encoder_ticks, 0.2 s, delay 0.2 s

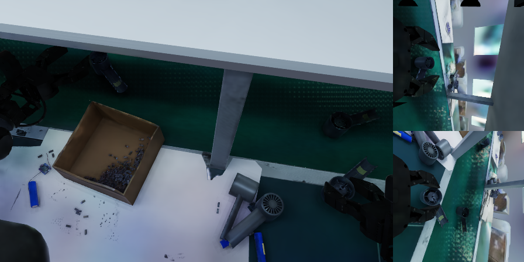R joints 36 -38 -45 -121 -25 48 45, 377 -495 80, 66 25 -71, 35 -94 -1, 60. L joints -8 25 -2 -94 22 16 -16, 633 251 129, 93 -32 -18, -33 -94 0, 82. Camera 120 -183 770, 45 8 -89, 17 -99 0
2461,1620,1535,675,1760,2596,2561,60,1952,2336,2028,977,2301,2224,1863,82

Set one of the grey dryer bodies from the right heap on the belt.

2155,1643,1685,800,1772,2733,2337,19,1952,2336,2028,977,2301,2224,1863,82
